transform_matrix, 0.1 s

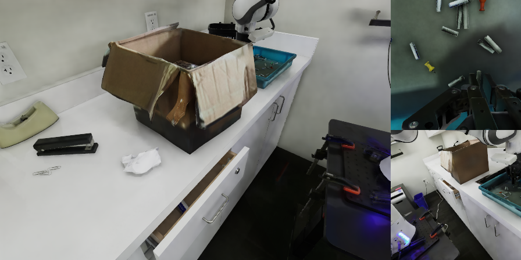R 635 -337 35, -4 -1 -100, 38 92 -3, 15. Camera 398 623 439, 35 -68 -64, -89 -45 -1
matrix: -0.923 0.384 -0.038 0.635 0.385 0.923 -0.013 -0.337 0.031 -0.026 -0.999 0.035; gripper: 0.015

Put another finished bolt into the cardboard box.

matrix: -0.927 0.375 -0.003 0.642 0.375 0.927 0.003 -0.339 0.004 0.001 -1.000 0.036; gripper: 0.014
